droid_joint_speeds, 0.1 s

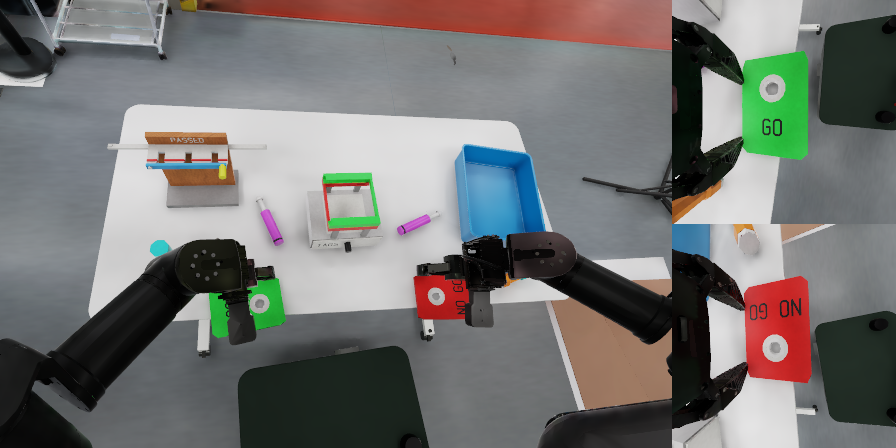R joints -27 -52 55 -97 68 -36 58, 362 -258 -13, 17 -3 -98, 14 99 -1, 94. L joints -43 50 -69 -89 -65 -38 -53, 403 242 -13, 17 0 -98, -6 100 -1, 94. Camera 176 188 850, 37 -21 -91, -16 -97 16

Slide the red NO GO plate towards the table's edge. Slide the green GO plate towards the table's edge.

[-0.06, -0.07, -0.06, -0.11, -0.18, -0.08, 0.14, 0.00, -0.08, 0.05, 0.06, -0.08, 0.15, -0.08, -0.14, 0.00]
